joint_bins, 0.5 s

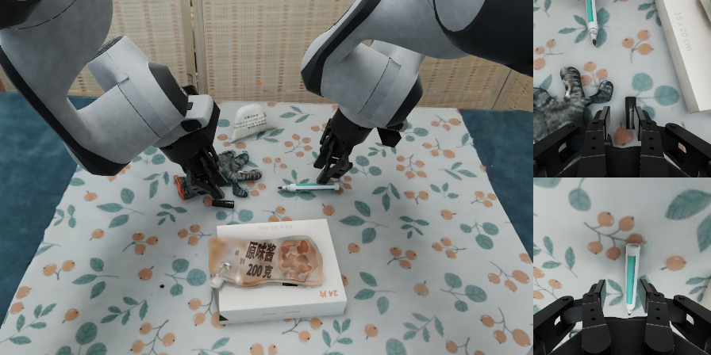R joints 5 32 2 -115 32 145 22, 600 -146 49, 1 31 -95, -100 -5 -3, 38. L joints 0 30 -13 -122 -44 148 78, 548 67 50, -1 -48 -88, -100 9 -3, 28. Camera -57 3 679, 71 -4 -71, -2 -100 4

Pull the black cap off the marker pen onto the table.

125 112 123 128 120 111 133 114 135 111 134 126 137 110 123 84
